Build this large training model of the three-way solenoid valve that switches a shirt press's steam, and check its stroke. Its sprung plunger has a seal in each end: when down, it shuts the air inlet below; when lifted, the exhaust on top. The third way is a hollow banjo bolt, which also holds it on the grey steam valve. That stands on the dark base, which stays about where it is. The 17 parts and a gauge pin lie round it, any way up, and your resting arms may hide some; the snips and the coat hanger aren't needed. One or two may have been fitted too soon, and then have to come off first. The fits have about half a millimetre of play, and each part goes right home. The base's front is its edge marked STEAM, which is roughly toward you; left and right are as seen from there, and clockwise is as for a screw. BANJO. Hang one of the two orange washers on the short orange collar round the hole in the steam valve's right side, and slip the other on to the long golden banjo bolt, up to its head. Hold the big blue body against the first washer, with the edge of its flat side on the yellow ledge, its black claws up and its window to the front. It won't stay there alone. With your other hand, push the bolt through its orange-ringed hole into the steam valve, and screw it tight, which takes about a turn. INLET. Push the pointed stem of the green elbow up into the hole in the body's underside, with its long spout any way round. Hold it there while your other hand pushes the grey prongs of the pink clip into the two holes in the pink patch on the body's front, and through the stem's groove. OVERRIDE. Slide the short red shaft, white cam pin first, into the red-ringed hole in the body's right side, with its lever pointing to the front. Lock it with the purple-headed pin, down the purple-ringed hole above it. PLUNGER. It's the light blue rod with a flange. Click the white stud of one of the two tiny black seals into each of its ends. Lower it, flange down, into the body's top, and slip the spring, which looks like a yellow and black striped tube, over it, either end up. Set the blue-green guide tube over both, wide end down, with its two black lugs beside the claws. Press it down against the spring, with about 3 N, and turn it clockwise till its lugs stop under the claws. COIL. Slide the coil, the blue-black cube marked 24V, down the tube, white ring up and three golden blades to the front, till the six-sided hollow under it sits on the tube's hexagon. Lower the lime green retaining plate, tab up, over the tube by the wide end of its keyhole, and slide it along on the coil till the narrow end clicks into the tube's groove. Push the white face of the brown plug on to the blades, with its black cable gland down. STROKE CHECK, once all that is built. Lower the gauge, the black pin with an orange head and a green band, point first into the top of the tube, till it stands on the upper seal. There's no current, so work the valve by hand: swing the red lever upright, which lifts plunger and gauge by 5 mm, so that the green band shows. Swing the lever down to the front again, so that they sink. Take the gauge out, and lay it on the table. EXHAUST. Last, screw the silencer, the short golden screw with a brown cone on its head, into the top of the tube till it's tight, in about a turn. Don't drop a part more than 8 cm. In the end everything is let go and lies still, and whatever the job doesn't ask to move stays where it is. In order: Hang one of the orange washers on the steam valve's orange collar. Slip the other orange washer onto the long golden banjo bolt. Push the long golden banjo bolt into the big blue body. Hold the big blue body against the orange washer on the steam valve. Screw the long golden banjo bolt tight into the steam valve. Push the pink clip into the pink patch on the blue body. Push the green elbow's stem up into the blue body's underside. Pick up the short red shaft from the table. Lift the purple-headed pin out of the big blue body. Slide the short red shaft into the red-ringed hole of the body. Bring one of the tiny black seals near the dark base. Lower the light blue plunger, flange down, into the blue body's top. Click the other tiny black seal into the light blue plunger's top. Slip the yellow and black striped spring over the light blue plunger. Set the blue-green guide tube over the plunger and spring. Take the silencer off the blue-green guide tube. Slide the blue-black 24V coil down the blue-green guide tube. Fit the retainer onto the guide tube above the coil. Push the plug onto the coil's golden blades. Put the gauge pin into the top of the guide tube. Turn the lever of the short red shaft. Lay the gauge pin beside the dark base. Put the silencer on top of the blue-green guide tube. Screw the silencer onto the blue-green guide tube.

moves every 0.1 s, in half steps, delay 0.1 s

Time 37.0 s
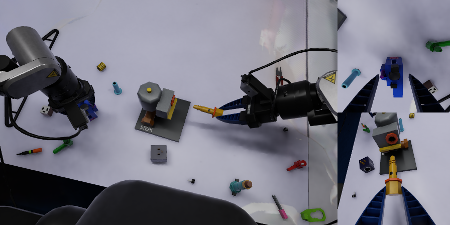C569 R539663308422562509531526591029e601606239 L432674317501600501415501447059e384595272

L499546496498498501500
L498544499
L498540499e506502507
L497538497e506498509
L496534499
